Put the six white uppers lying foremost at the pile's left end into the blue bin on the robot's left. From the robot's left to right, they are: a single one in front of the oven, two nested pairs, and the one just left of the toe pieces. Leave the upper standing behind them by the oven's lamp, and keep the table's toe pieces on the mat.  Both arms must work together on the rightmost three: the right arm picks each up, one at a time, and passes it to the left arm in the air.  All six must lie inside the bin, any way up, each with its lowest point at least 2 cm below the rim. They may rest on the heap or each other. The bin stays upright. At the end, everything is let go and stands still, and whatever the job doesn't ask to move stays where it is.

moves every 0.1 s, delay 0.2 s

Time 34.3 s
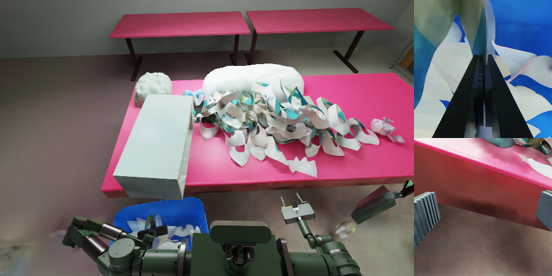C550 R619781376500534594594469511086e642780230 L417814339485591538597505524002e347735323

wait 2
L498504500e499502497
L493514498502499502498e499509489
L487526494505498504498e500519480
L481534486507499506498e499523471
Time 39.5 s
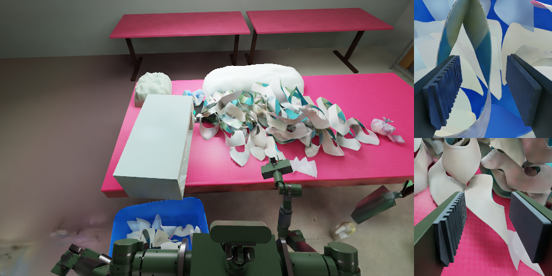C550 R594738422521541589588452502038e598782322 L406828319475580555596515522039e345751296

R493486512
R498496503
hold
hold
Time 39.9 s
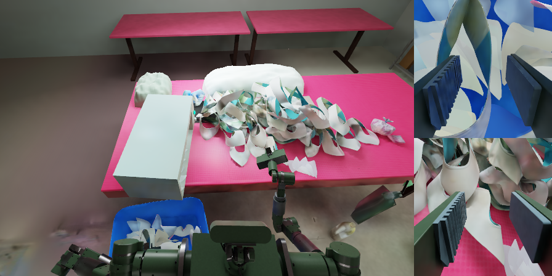C550 R590731428522541588587450501038e593775332 L406828319475580555596515522039e345751296

R499500505e499498503
R497500517500499498500e501496506
R495500532501497496500e503493510
R493501544501496495500e505491514
R492504553501495494500e506488517
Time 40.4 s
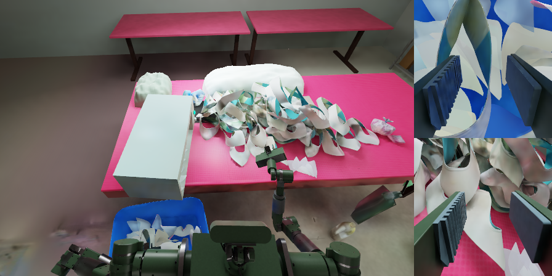C550 R589732435522540589585447503038e594774334 L406828319475580555596515522039e345751296

R492507559502494494500e507486518
R493510560502495495500e508485519
R494511558501495495500e508483519
R497513554501495496500e507484518
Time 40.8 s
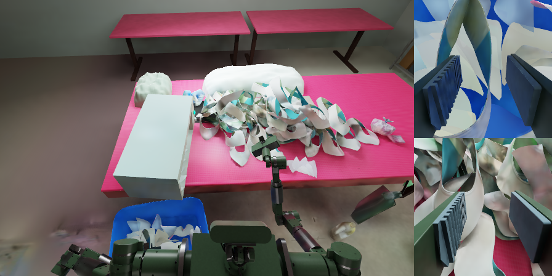C550 R585736463517536592579439509038e597768342 L406828319475580555596515522039e345751296

R499512546502495498500e507486515
R500512537501496498500e506488512
R501509527e504489510
R501504516501499499500e503494506
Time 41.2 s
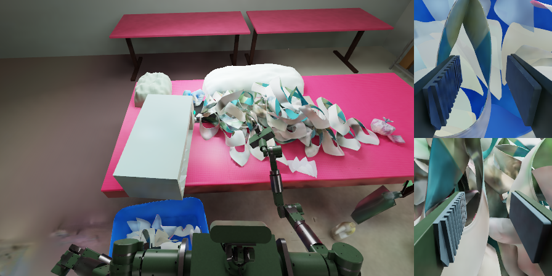C550 R585741481513534593576436513038e599763347 L406828319475580555596515522039e345751296

R500502506e502499502
hold
hold
hold
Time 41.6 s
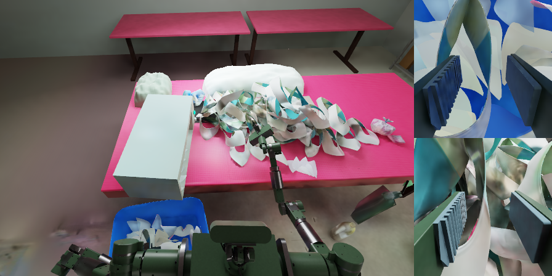C550 R585742485512533593575435513038e600760350 L406828319475580555596515522039e345751296

hold
R501503505
R502505510
R502505510500501499500
R501504510
R501504512
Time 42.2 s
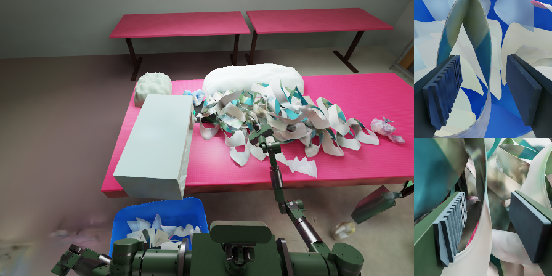C550 R586744488513533593575435513038e601759351 L406828319475580555596515522039e345751296

R502504513
R501503507
R501502507e493497501
R501504511501500499500e492494503
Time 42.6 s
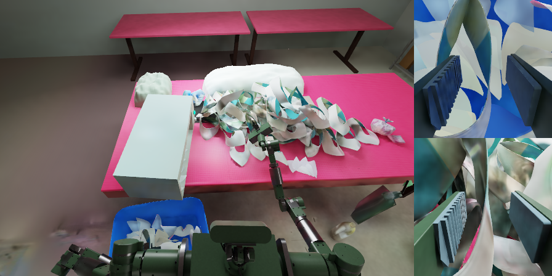C550 R586746492513534593575435513038e600756353 L406828319475580555596515522039e345751296

R501506512
R501503508
R501502508
R501504511
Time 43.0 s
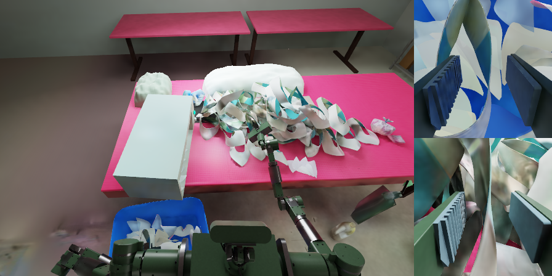C550 R587748497514533594574434513038e599754354 L406828319475580555596515522039e345751296

R501503509
R501501503500501500463
R500500500500501500463e494499499
R500500500500500500479
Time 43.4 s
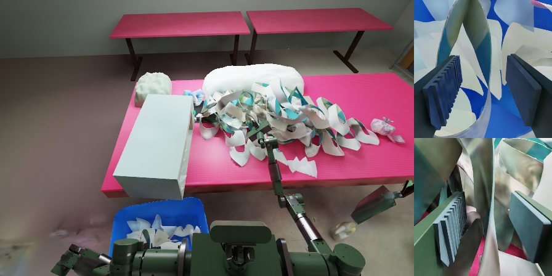C550 R588748500514532594574434512021e599752355 L406828319475580555596515522039e345751296

R499500500500499500493
hold
hold
hold
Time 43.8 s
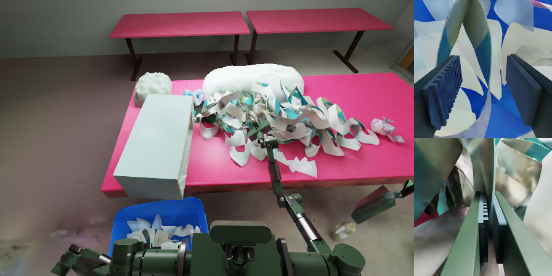C550 R587748500514532594574434512004e598752355 L406828319475580555596515522039e345751296

hold
R500490495
R500480490
R501476483
R502474478
R502475478
